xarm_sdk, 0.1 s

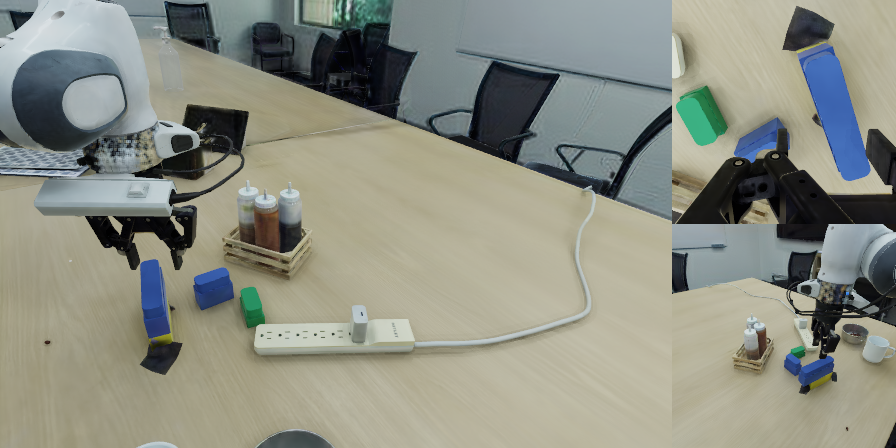R 516 231 138, 3 2 -100, -75 67 -1, 60. Camera 371 -262 502, 63 57 -53, 70 -71 6
arm.set_servo_cartesian([516.1, 230.5, 138.3, -179.6, 1.8, -131.8])
arm.set_gripper_position(576)

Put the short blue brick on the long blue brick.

arm.set_servo_cartesian([536.5, 231.0, 143.6, -180.2, 0.0, -145.9])
arm.set_gripper_position(577)
